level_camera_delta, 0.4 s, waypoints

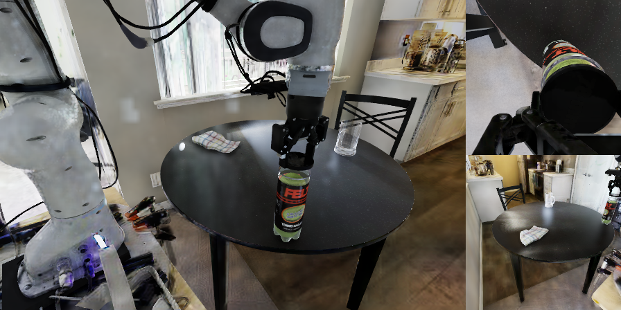R 148 263 465, -1 100 -1, 88 1 48, 77. Camera 503, -1 47 88, 100 1 0

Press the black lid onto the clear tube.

R500513502500500500461
